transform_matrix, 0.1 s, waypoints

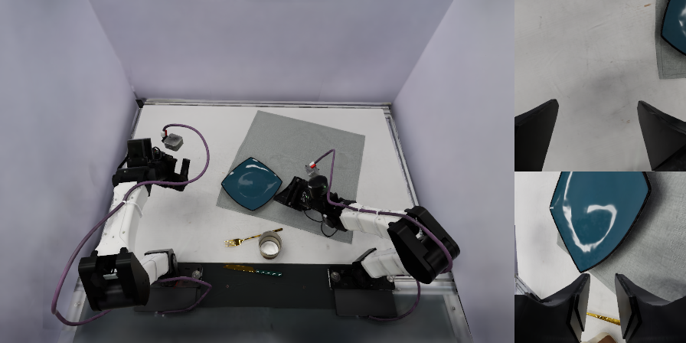R 250 -53 74, 57 61 -55, 7 -70 -71, 26. L 282 301 159, 63 -23 -75, -32 -95 2, 82. Camera -178 33 962, 52 0 -86, 1 -100 1
right matrix: 0.818 0.069 0.571 0.250 -0.370 -0.698 0.613 -0.053 0.441 -0.713 -0.545 0.074; gripper: 0.026
left matrix: 0.709 -0.323 0.626 0.282 -0.231 -0.946 -0.227 0.301 0.666 0.016 -0.746 0.159; gripper: 0.082

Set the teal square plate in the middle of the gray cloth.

right matrix: 0.799 -0.126 0.588 0.250 -0.559 -0.515 0.650 -0.051 0.221 -0.848 -0.482 0.058
